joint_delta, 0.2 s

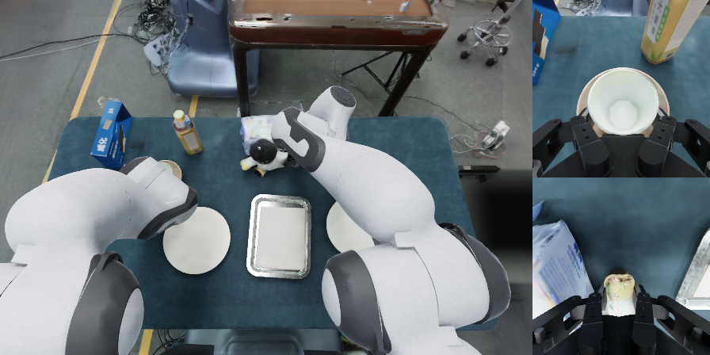R joints 9 43 1 -91 27 133 36, 684 -73 68, -1 34 -94, -100 -1 1, 31. L joints -15 28 18 -121 -145 172 93, 590 326 61, 61 4 -79, 6 -100 0, 68. Camera 247 -24 905, 40 2 -92, 4 -100 0

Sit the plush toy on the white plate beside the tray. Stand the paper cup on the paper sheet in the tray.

R500493499496499498502470 L502492497498507506495501
